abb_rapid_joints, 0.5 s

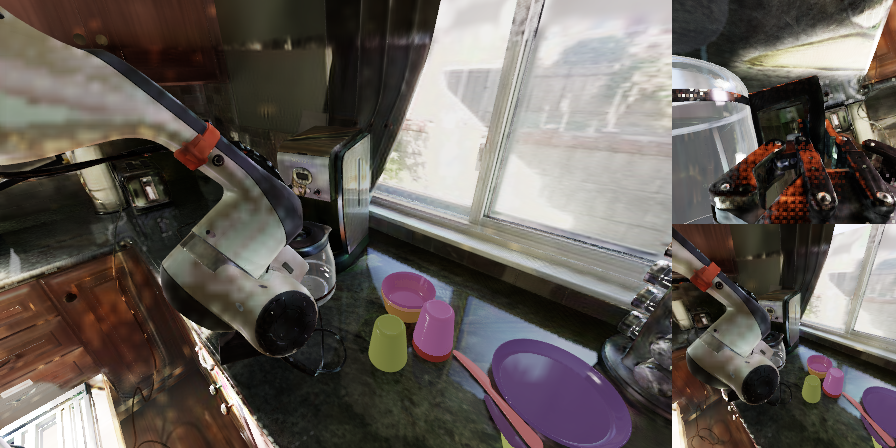R joints 19 -7 -38 -154 68 114 -132, 400 81 110, 20 86 -46, -91 34 23, 18. Camera 234 -399 491, 60 65 -47, 72 -69 -4
MoveAbsJ [18.6,-6.8,-37.7,-153.7,68.2,113.6,-131.7], vmax, fine, tool0;
g_MoveTo 17.9;

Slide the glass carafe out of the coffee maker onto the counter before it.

MoveAbsJ [16.8,-1.6,-40.5,-153.3,68.4,109.3,-137.6], vmax, fine, tool0;
g_MoveTo 0.3;
